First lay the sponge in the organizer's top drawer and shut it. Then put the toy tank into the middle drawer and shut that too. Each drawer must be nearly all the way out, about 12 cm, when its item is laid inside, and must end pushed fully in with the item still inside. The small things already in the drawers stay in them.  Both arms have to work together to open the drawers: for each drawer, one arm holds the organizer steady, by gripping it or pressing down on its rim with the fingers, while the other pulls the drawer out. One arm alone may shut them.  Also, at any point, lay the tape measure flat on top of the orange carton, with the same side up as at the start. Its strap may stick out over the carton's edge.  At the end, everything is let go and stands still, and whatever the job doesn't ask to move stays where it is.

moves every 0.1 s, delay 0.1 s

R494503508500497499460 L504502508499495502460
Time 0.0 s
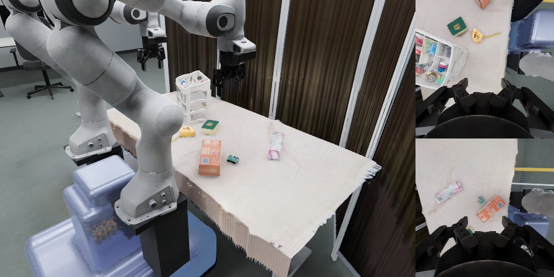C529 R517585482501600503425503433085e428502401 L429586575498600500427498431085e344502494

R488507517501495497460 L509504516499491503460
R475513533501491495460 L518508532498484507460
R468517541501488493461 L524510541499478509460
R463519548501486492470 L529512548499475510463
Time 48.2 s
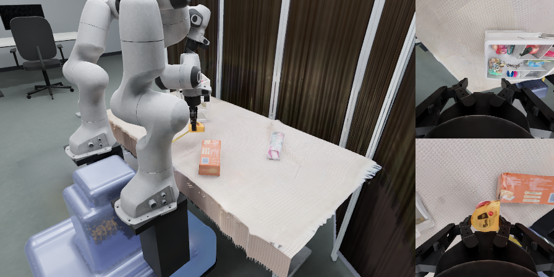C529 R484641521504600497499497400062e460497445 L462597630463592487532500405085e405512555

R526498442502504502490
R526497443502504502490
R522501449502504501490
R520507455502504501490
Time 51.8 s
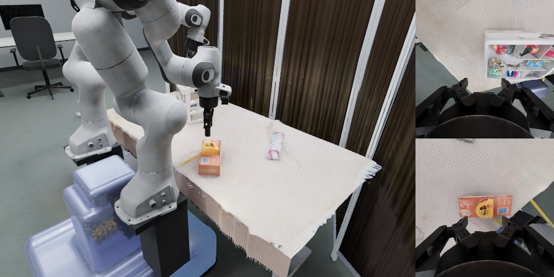C529 R499628488501600499490499401084e443496411 L462597630463592487532500405085e405512555

hold
hold
hold
hold
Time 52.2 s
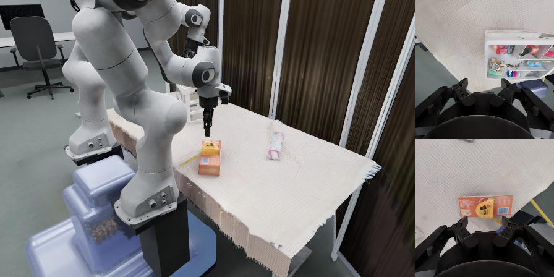C529 R498628488500600500490500401084e443496411 L462597630463592487532500405085e405512555

hold
hold
hold
hold
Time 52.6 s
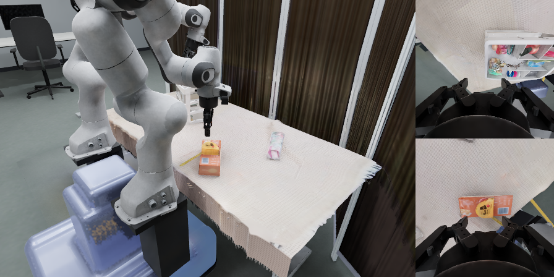C529 R498628488500600500490500401084e443496411 L462597630463592487532500405085e405512555

hold
hold
hold
hold
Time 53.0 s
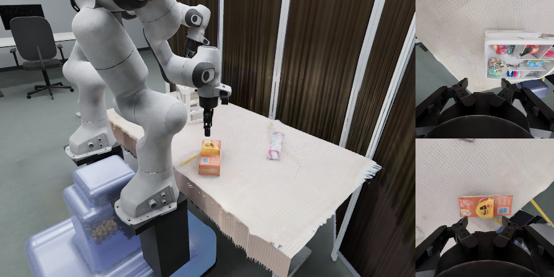C529 R498628488500600500490500401084e443496411 L462597630463592487532500405085e405512555

done
